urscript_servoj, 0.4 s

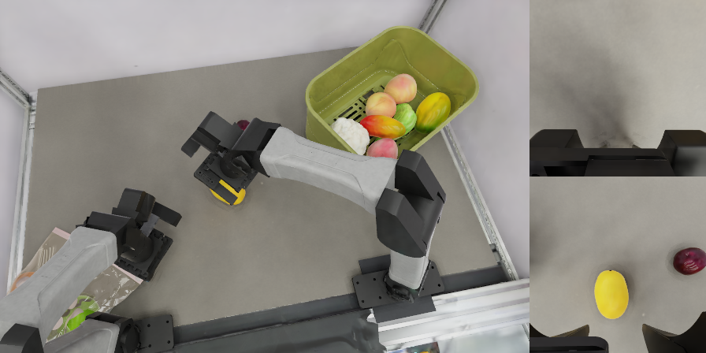R joints 49 111 92 -48 2 4, 275 9 98, 26 26 -93, 71 -71 0, 74. L joints -21 77 35 -48 1 16, 132 263 15, -1 -1 -100, -60 -80 1, 36. Camera -10 10 826, 37 -8 -92, -19 -98 1
servoj([0.8545, 1.9454, 1.5983, -0.8442, 0.0266, 0.0636]) # right
rq_move(0) # right
servoj([-0.3705, 1.3416, 0.6044, -0.8391, 0.0118, 0.2711]) # left
rq_move(132) # left

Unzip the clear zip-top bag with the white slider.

servoj([0.8545, 1.9280, 1.5989, -0.8423, 0.0260, 0.0635]) # right
servoj([-0.3705, 1.3305, 0.6043, -0.8458, 0.0115, 0.2814]) # left
rq_move(133) # left
